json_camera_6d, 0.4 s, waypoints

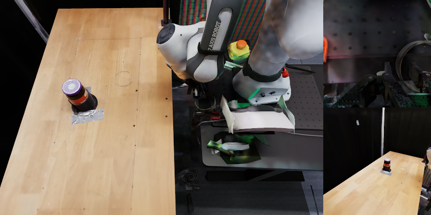R 172 -61 848, 47 43 77, -7 89 -45, 34. Camera 745, -1 -45 -89
{"arm": {"position": [0.172, -0.061, 0.848], "rotation": [0.878, -0.159, -0.451, -0.073, 0.888, -0.455], "gripper": 0.034}}

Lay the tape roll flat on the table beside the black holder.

{"arm": {"position": [0.175, -0.059, 0.851], "rotation": [0.877, -0.163, -0.452, -0.070, 0.887, -0.456], "gripper": 0.035}}
